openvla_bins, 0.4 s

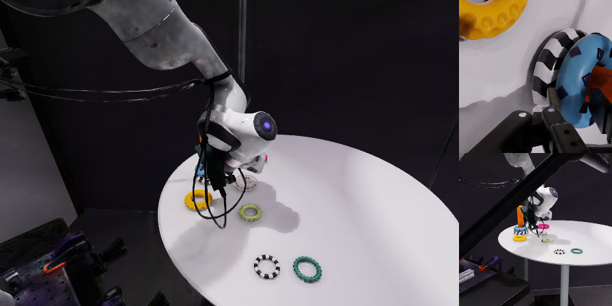R -49 62 818, -38 36 85, -40 -89 19, 32. Camera 501, -1 -88 -48

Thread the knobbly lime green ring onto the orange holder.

137 120 110 127 128 129 93
